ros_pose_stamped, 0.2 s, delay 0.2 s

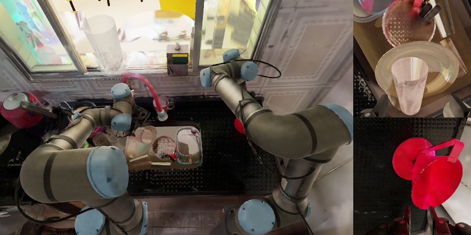R 507 -371 280, -35 -34 -87, 14 -94 31, 29. L 457 185 203, -5 -8 -100, -89 46 0, 88. Camera -115 -31 1179, 55 1 -84, -2 -100 -2
right_pose: {position: {x: 0.5069, y: -0.3707, z: 0.2795}, orientation: {x: 0.967, y: 0.042, z: -0.186, w: 0.168}}
right_gripper: {position: 0.0285}
left_pose: {position: {x: 0.4572, y: 0.1850, z: 0.2030}, orientation: {x: 0.518, y: -0.854, z: 0.023, w: 0.040}}
left_gripper: {position: 0.0876}

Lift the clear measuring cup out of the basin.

right_pose: {position: {x: 0.5069, y: -0.3707, z: 0.2796}, orientation: {x: 0.967, y: 0.042, z: -0.187, w: 0.167}}
right_gripper: {position: 0.0280}
left_pose: {position: {x: 0.4651, y: 0.1896, z: 0.1863}, orientation: {x: 0.518, y: -0.854, z: 0.022, w: 0.041}}
